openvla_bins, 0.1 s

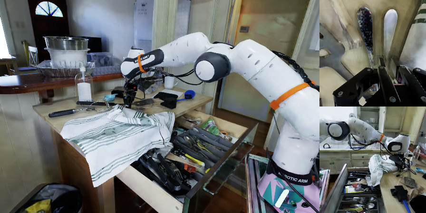R -189 4 1095, -19 89 41, -29 35 -89, 20. Camera 442, 6 -93 -37

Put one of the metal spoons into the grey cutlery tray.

128 129 128 128 128 128 59
